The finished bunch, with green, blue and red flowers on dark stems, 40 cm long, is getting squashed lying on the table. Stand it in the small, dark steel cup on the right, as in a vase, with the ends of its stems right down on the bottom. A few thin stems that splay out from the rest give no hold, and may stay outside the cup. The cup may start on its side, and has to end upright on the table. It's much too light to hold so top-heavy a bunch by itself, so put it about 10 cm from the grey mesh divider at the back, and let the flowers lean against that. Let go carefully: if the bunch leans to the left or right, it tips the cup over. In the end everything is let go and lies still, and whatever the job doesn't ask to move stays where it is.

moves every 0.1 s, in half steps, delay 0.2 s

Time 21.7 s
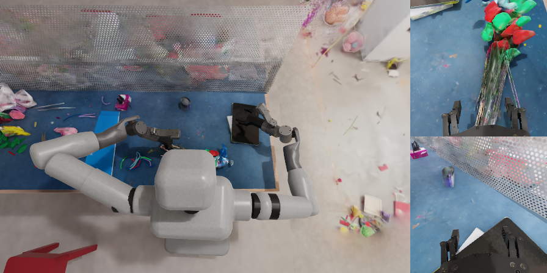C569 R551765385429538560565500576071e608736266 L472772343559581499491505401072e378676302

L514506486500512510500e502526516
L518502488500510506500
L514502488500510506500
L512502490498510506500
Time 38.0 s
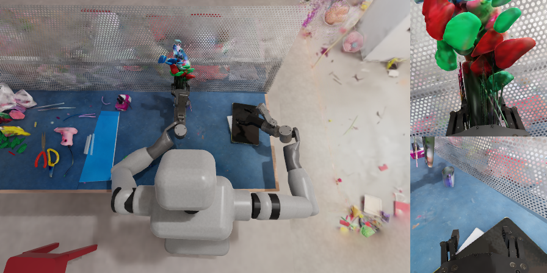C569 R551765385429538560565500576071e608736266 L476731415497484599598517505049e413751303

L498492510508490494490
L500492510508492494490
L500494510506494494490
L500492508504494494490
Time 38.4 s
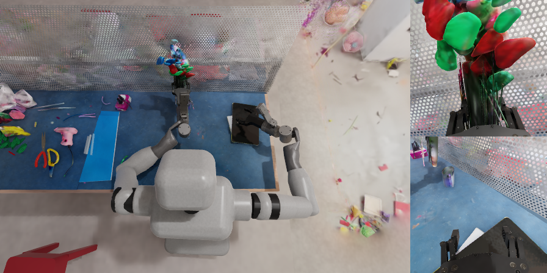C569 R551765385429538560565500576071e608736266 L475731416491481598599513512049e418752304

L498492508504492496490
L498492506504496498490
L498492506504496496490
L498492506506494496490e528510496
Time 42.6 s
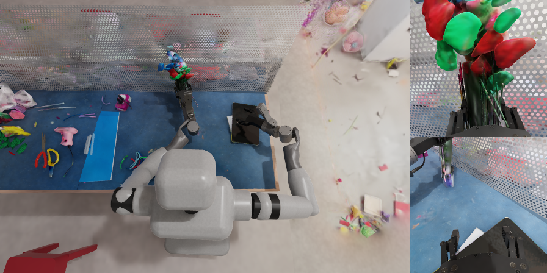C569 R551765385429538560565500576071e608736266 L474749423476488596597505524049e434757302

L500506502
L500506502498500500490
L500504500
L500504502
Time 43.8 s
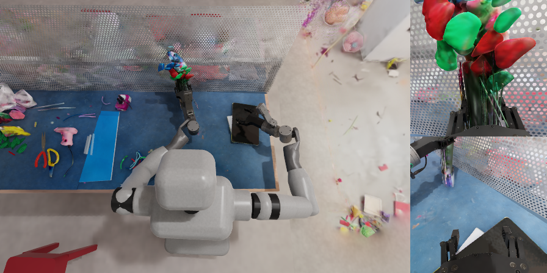C569 R551765385429538560565500576071e608736266 L474752424476491597597506525049e434756303

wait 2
L500502502498500500490
L500504506496500498490
L500502504496500500524
L498502502498500500524
L498502502500500500521
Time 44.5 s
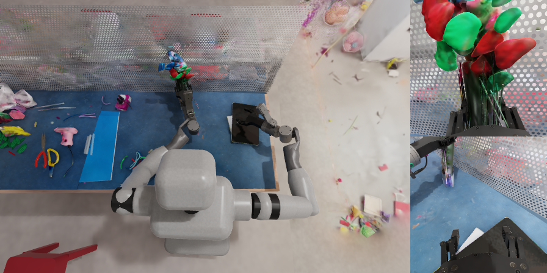C569 R551765385429538560565500576071e608736266 L474752425476492597597506524051e434756303

L498502502500500500505
hold
hold
hold
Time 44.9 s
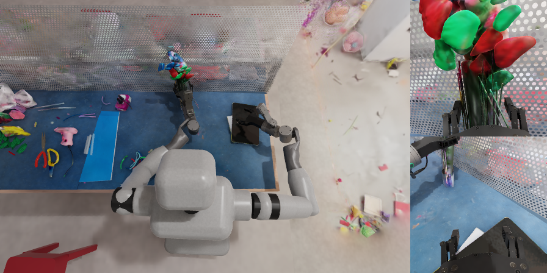C569 R551765385429538560565500576071e608736266 L474752425476493597597506524071e434756303

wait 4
L502500488
L506498476
L510500468
L512502468
L510502470
L508502470
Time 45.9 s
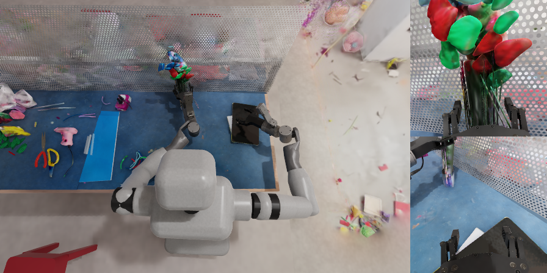C569 R551765385429538560565500576071e608736266 L475752420476493597597506525071e433757301

L508502468
L508500468
L510500468
L508500470500502500500
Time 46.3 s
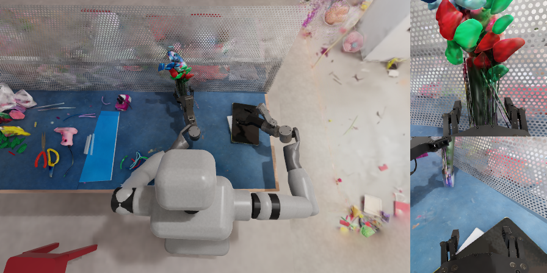C569 R551765385429538560565500576071e608736266 L476751414476493597597506525071e432759297

L500498474500506500500e488512468
L490492476500508500500e478512464
L480492476498508498500
L482488476500508498500
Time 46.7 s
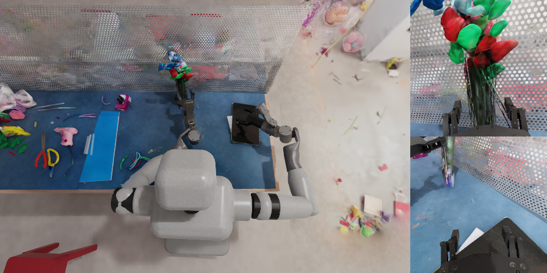C569 R551765385429538560565500576071e608736266 L476750410479492598598506521071e429760294

L484488476500508500500
L484490478498510500500
L484490480500508500500
L488494486e484502480
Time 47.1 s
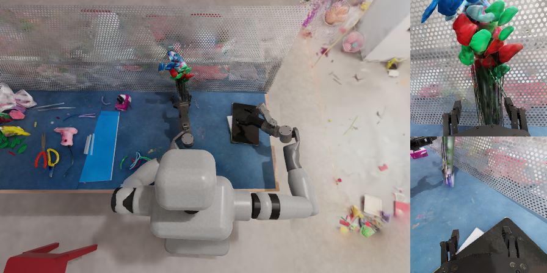C569 R551765385429538560565500576071e608736266 L473747406486493599599506515071e422760289

L492496486500506500500
L490494484498506498500
L486492484500506500500
L490492486500506500500
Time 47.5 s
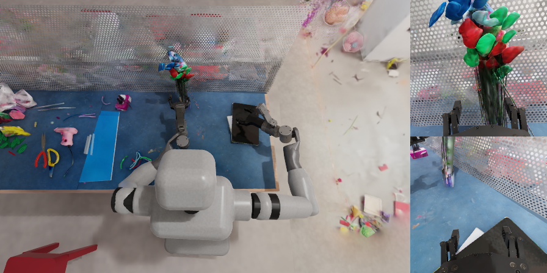C569 R551765385429538560565500576071e608736266 L470746403490493599599506511071e417760286

L490494488
L492494488500504500500
L494496490
L492498490500504500500
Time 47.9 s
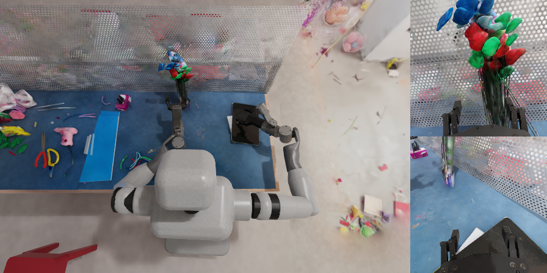C569 R551765385429538560565500576071e608736266 L468744401493493599600506507071e413759284

L494498492
L494498492500504498500
L496496492
L494496492
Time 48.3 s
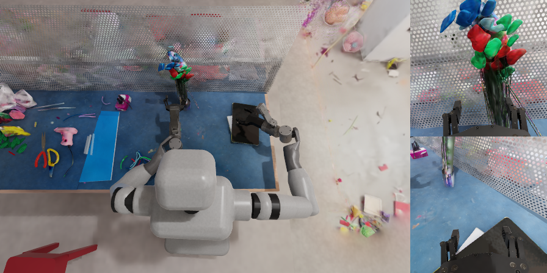C569 R551765385429538560565500576071e608736266 L467743400496492600600506505071e410758282

L496498494498502500500
L496500494
L496498494500502500500
L498500494
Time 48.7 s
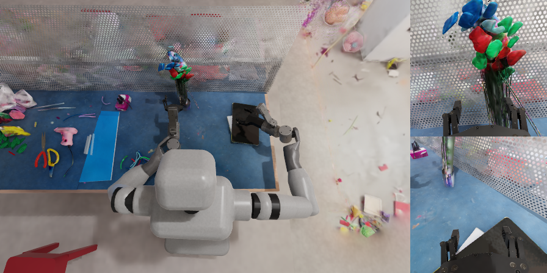C569 R551765385429538560565500576071e608736266 L466742399497493600600506504071e408757281

L498500494500502500500
L498498494
L496498494500502498500
L496498494
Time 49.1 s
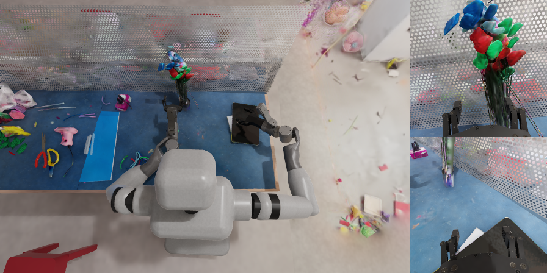C569 R551765385429538560565500576071e608736266 L465742398498493600600506502071e406757280

L496500494500502500500
L498498494
L498500496500502500500
hold
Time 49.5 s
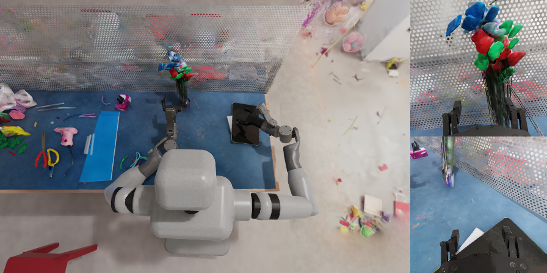C569 R551765385429538560565500576071e608736266 L465741397499493600600506501071e405756280

hold
hold
hold
hold
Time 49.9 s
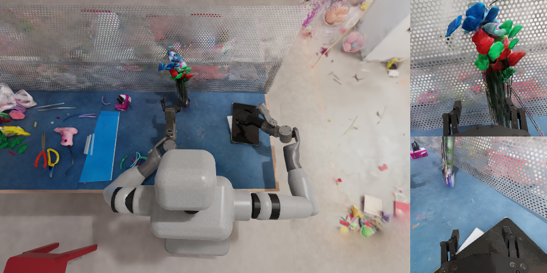C569 R551765385429538560565500576071e608736266 L464741397500493600600506501071e404756279

hold
hold
hold
hold
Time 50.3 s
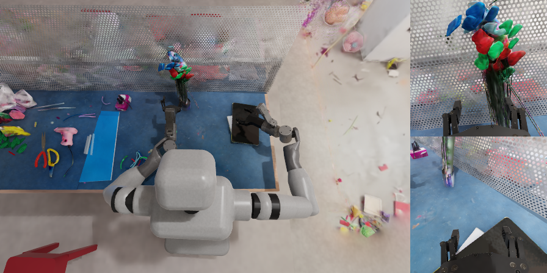C569 R551765385429538560565500576071e608736266 L465741397500493600600506501071e404756279

hold
hold
hold
hold
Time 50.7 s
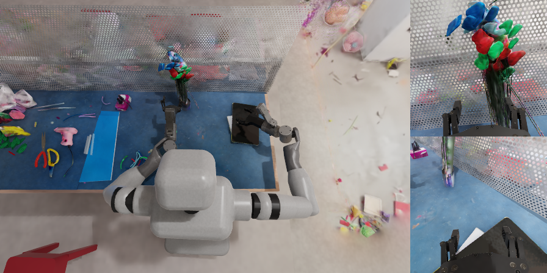C569 R551765385429538560565500576071e608736266 L465741397500493600600506501072e404756279

hold
hold
hold
hold
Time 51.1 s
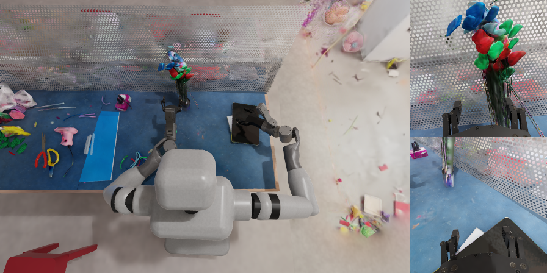C569 R551765385429538560565500576071e608736266 L465741397500493600600506501072e404756279

done
